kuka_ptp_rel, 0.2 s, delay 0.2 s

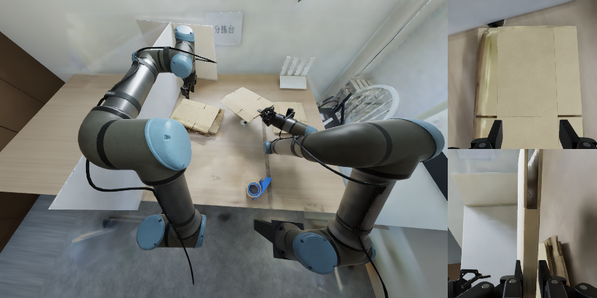R joints -79 -131 -111 48 129 83, 668 -138 181, 63 75 -21, -17 -14 -98, 18. L joints -84 -120 -65 -81 102 -68, 724 299 250, 6 23 -97, 96 -28 0, 60. Camera 102 10 785, 44 7 -90, 10 -99 -3

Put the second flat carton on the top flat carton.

R: PTP_REL {A1 -3.03, A2 1.58, A3 -2.95, A4 1.52, A5 -5.36, A6 1.10}
R: GRIP(0.4)
L: GRIP(59.6)
